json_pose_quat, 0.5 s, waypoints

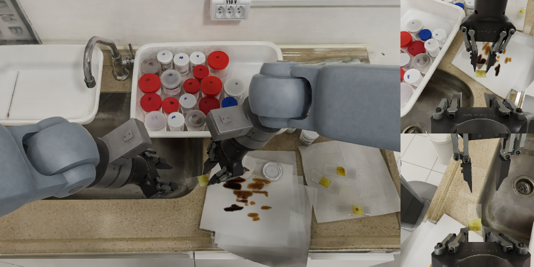R 369 -14 99, -13 35 -93, 94 34 -1, 24. L 361 58 134, 20 -44 -88, -92 -40 -1, 42. Camera 121 6 836, 43 -1 -90, -1 -100 0
{"right": {"position": [0.369, -0.014, 0.099], "rotation": [0.158, -0.565, -0.803, -0.107], "gripper": 0.024}, "left": {"position": [0.361, 0.058, 0.134], "rotation": [0.133, 0.811, -0.530, 0.209], "gripper": 0.042}}

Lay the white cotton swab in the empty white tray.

{"right": {"position": [0.369, -0.013, 0.099], "rotation": [0.158, -0.565, -0.802, -0.107], "gripper": 0.014}, "left": {"position": [0.353, 0.037, 0.133], "rotation": [0.136, 0.795, -0.556, 0.200]}}
